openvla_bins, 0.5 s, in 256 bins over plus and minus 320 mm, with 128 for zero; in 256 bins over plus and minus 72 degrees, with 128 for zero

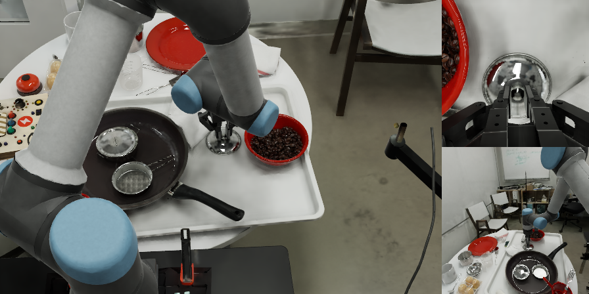R 7 -38 1375, 0 63 78, -97 17 -15, 15. Camera 1084, 0 -63 -77

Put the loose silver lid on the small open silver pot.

124 119 117 127 127 128 0
